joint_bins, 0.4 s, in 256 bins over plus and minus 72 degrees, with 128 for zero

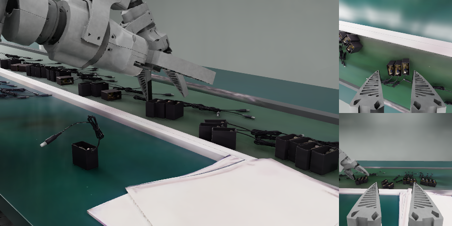R joints -128 3 8 -164 5 -17 6, 342 -248 184, 93 3 -36, 3 -100 0, 119. L joints -65 23 144 -102 1 0 -29, 558 59 59, 30 -17 -94, -20 95 -24, 112. Camera -120 -776 303, 61 74 -26, 77 -64 0

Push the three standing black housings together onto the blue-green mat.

128 128 128 128 128 128 128 252 132 127 129 130 130 130 130 240
